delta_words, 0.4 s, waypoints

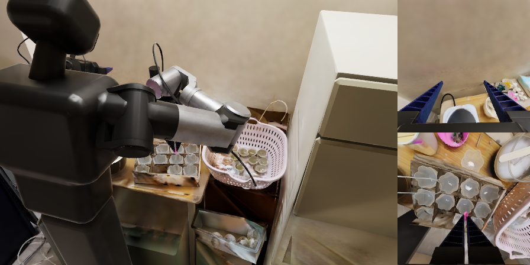R -89 737 832, 1 100 5, 97 -2 26, 7. L -422 570 1183, 41 30 86, 91 -2 -42, 103. Camera 840, 0 62 78, 100 0 0

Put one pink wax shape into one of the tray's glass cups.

R right 1 down 10 ccw 1 close 5
